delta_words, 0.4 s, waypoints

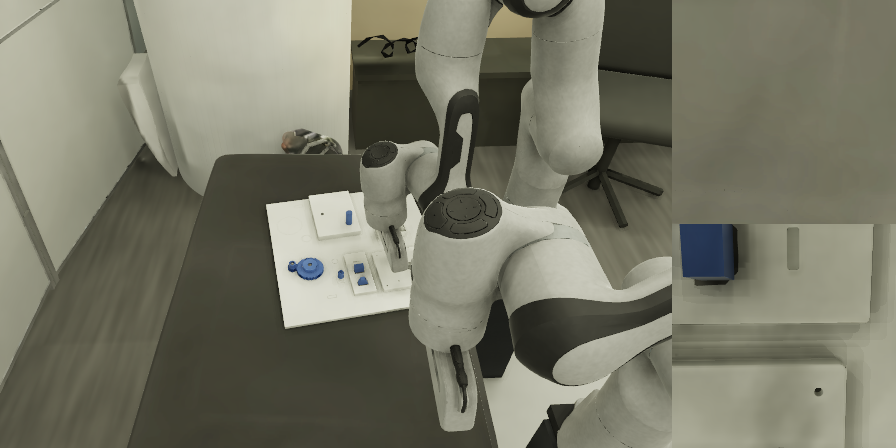R 125 876 796, 15 99 4, -18 -1 98, 11. L 136 615 345, 6 100 -2, -3 3 100, 77. Camera 919, 0 71 71, 100 0 0

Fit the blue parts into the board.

R left 3 down 6 near 3 tipaway 0 close 11
